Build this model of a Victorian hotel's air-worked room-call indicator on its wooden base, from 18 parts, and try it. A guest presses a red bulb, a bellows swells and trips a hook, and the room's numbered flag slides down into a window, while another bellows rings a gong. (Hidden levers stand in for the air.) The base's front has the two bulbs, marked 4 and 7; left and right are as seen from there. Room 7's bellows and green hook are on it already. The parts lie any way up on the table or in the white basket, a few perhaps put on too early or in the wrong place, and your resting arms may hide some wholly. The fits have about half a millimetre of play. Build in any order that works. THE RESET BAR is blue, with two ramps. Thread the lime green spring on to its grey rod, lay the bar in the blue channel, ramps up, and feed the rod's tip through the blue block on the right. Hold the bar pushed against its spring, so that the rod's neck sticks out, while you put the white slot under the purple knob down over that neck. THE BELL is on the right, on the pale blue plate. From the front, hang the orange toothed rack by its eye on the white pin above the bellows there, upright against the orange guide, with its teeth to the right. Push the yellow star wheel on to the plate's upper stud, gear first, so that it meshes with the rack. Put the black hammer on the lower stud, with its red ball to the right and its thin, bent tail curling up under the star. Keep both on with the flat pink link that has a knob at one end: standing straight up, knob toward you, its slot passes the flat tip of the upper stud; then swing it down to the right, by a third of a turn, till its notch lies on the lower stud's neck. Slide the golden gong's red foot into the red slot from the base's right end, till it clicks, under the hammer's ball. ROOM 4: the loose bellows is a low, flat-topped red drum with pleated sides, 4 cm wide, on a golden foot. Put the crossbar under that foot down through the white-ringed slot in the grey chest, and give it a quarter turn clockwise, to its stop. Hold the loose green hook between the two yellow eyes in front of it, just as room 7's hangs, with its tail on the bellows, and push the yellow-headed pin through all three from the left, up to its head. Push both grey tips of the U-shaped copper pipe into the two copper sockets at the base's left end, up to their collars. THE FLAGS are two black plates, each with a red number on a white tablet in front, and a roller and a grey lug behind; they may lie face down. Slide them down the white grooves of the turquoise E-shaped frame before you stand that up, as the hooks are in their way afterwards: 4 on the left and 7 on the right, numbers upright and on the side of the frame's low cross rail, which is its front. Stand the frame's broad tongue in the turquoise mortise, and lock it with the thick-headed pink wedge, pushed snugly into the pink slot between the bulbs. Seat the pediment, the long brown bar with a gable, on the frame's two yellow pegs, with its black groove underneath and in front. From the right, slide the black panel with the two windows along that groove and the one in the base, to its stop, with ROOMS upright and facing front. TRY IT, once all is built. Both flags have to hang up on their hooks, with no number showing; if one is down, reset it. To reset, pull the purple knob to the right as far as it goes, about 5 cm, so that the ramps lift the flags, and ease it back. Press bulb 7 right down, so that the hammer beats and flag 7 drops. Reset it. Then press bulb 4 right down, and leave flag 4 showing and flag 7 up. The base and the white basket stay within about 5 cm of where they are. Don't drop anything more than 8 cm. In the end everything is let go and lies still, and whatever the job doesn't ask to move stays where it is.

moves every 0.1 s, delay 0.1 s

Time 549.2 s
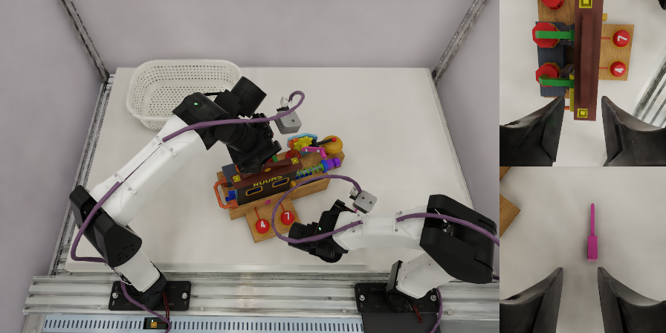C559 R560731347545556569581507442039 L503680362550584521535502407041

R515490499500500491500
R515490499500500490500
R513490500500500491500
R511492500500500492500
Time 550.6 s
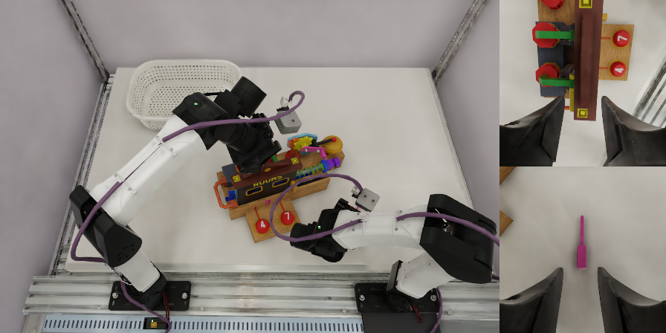C559 R563728348549552570581502441039 L503680362550584521535502407041

R507523512
R507521508501500499500
R509520506
R506515504
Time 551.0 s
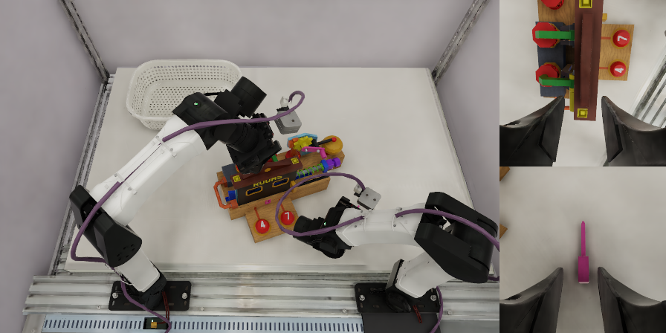C559 R566734351551551569580502440039 L503680362550584521535502407041

R504510502
R501506502
R501505501
R502505500
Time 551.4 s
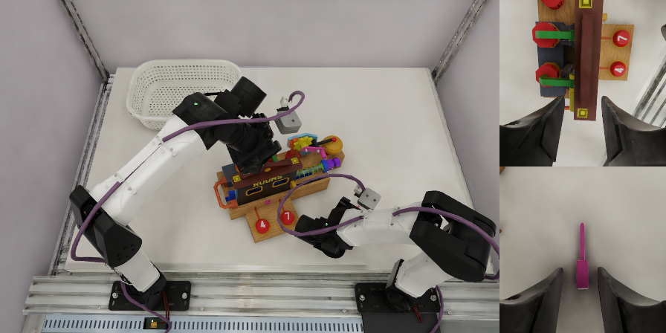C559 R566735351550551570580503440039 L503680362550584521535502407041

R503505499
R503505499
R503504499499500499460
R501502500499500499460
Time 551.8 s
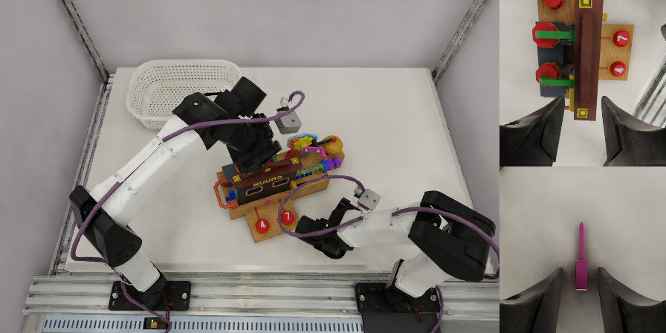C559 R567736351550551570581502441025 L503680362550584521535502407041

R500500500499500500475
R499502499499501501485
R499502499499501501484
R499502499499501501484
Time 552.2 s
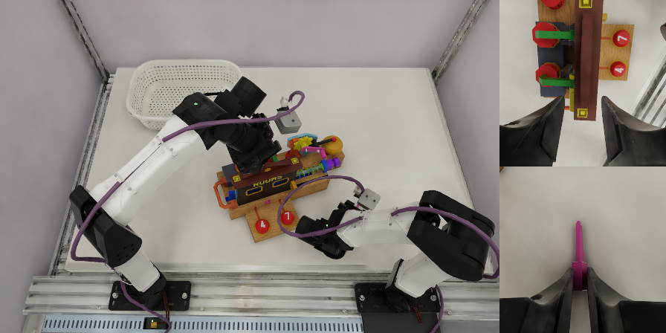C559 R567736352551549571581501441016 L503680362550584521535502407041

R499502499499501501484
R499502498
R499502498
R499502498
R499502498
R499502498
R499502498
R499502498
R499502498
R499502498
R499502498
R499502498498501501528
R499502498498501501528
R499501498498501501526
R498500499
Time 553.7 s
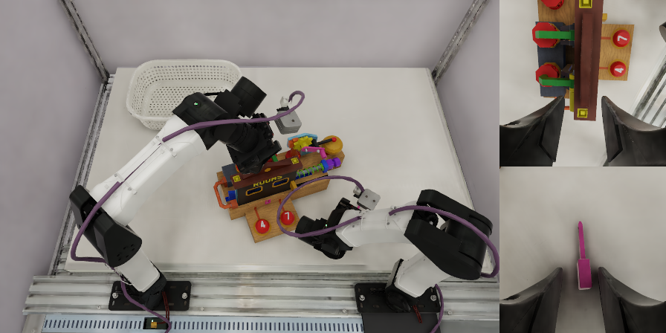C559 R568736351551550570581501441043 L503680362550584521535502407041

R498500499
R498500499
R498500499
R498500499
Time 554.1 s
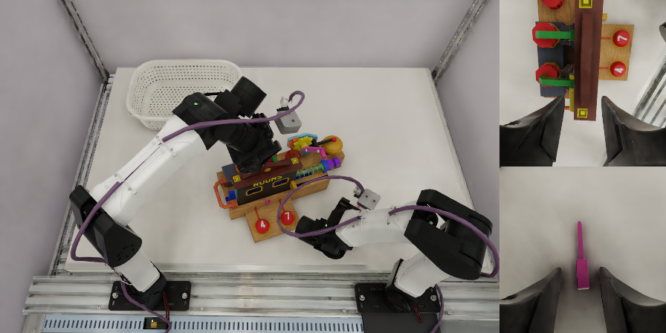C559 R568736351551550570580500440043 L503680362550584521535502407041

hold
R496496498
R494493496500499501500
R492486493
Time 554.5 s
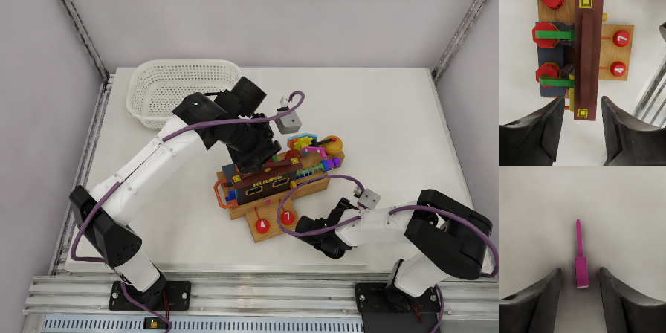C559 R567736350552552568579500439043 L503680362550584521535502407041

R490480491501497500500
R489475490502497499500
R491473490502497499500
R497479493503498499500
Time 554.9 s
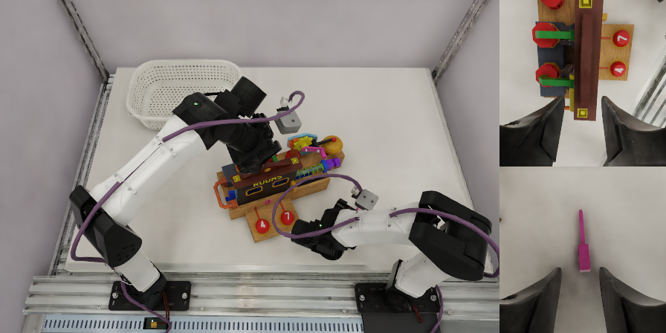C559 R563732347550554567580500440043 L503680362550584521535502407041

R501485497503498499500
R502490500503498499500
R500492501503498499500
R499493502503498499500
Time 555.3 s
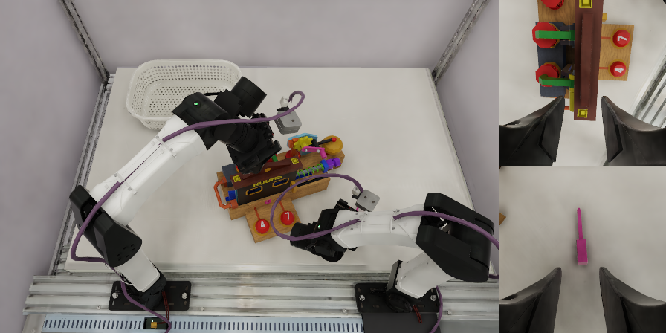C559 R564730346551554567580499440043 L503680362550584521535502407041

R499493502503498499500
R498493503503497499500
R498494503503498499500
R498494504503498499500
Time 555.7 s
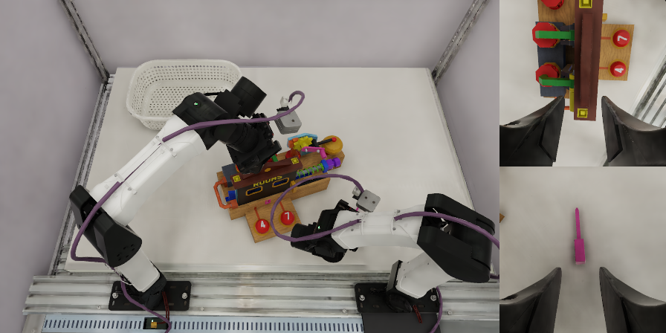C559 R564729345550554567580499440043 L503680362550584521535502407041

R499496504503498499500
R499497504
R500498503
hold
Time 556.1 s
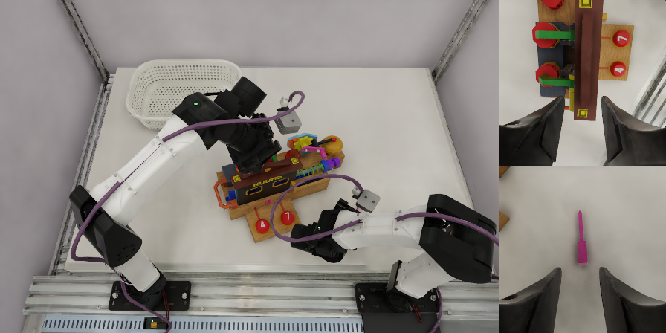C559 R564728346550552569581500441043 L503680362550584521535502407041

hold
hold
hold
hold
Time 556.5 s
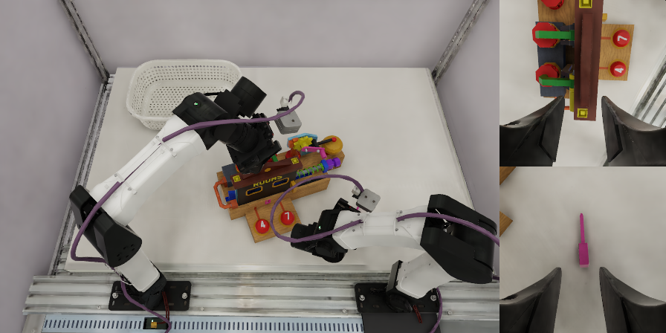C559 R564728347550552570581501442043 L503680362550584521535502407041

hold
hold
hold
hold
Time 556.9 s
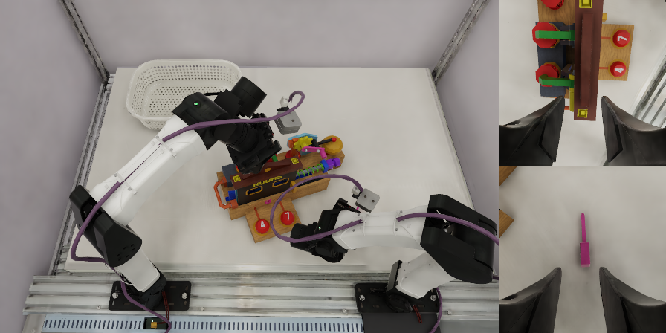C559 R563728347549552570581501442043 L503680362550584521535502407041

R501501499
R502501499
R502501499
R502501499
R501508506501498500500
R501515513502496501500
R506519515502496500500
R509518515503497499500
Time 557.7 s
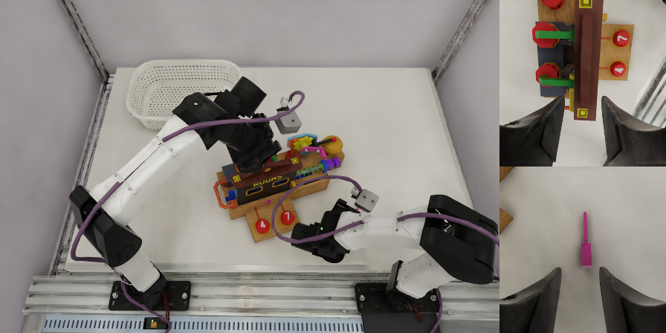C559 R565732348548552571583501444043 L503680362550584521535502407041

R509514513503497498500
R510513510502497498500
R507508508
R503503506
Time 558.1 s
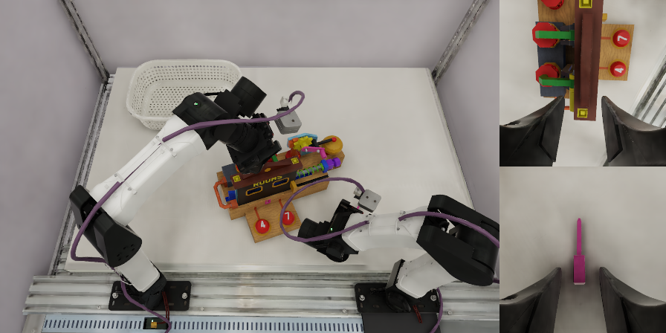C559 R569736350548551572584499445043 L503680362550584521535502407041

R498500505
R500500504
R501500503
R502500502
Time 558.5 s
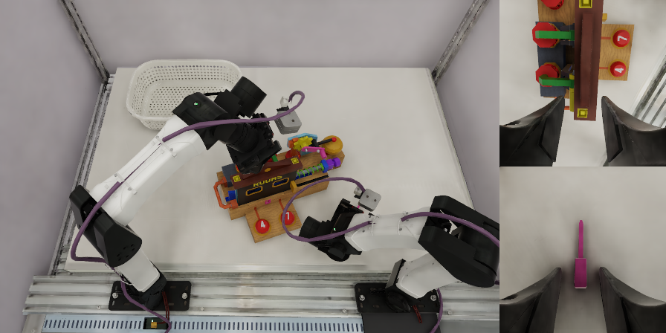C559 R568736351546551573585500447043 L503680362550584521535502407041

R503500501
R503500501501501499460
R502500500500501499460
R501500500500501500470
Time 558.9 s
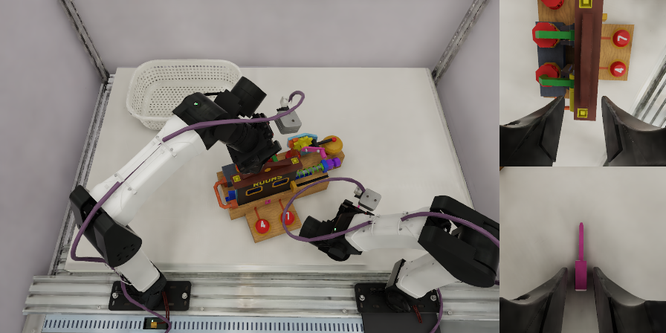C559 R568736352547549573584500446012 L503680362550584521535502407041

R500501500500500500489
R500501500500500500489
R500501500500500500489
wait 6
R502489498497499496490 L496496503501497496500
R504478497495498494490 L493492506502495492500
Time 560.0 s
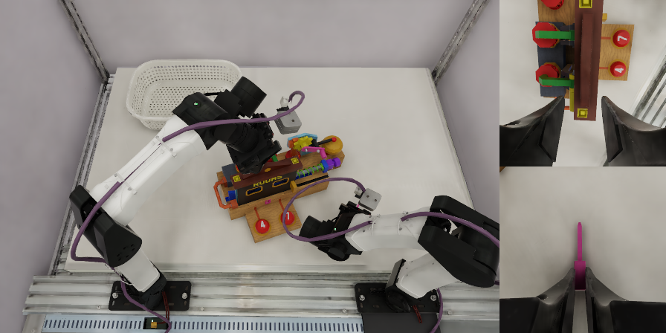C559 R568736352547549573584500446011 L503680362550584521535502407041

R497458499492493494490 L485486508504490486500
R485440504491488497490 L478479510505487481500
R465426508496477505490 L469471510508484475500
R452422507498468509490 L464465510511482472500
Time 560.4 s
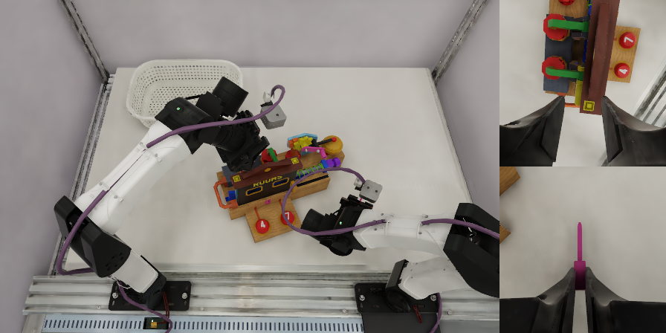C559 R565721354542550576588498453011 L494678365556577530547500412041

R436440495501461508490 L459468508513481471500
R419454486504457506490 L458470506514482472500
R405481474503457505490 L464475504513485476500
R402497467502461505490 L470479503513488480500
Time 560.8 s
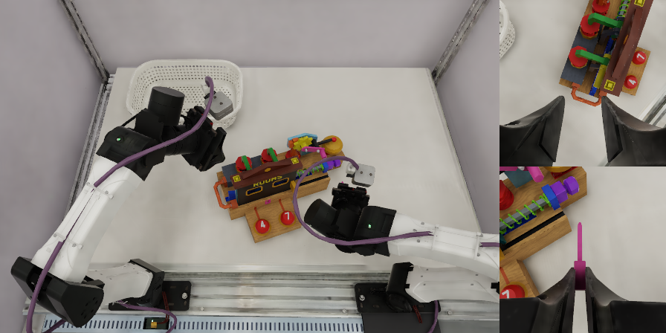C559 R548707351509547588599503489011 L477671366563557553567496426041

R408514464500467506490 L480485503510492485500
R415526462498470505490 L485491502508494489500
R433533469496476504490 L493494503505497493500
R448537475494480502490 L500496503503500495500
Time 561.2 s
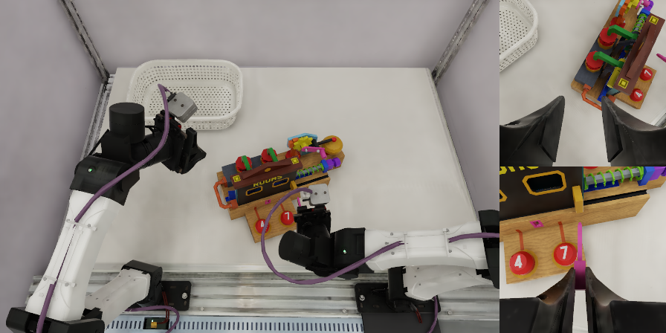C559 R526715341484547587598499518011 L469668366562545564574494433041

R462530486494486503490 L504497503502501497500
R467522492495488504490 L504499504501501498500
R471513498496490505490 L503500504
R474508503497491505490 L503500504
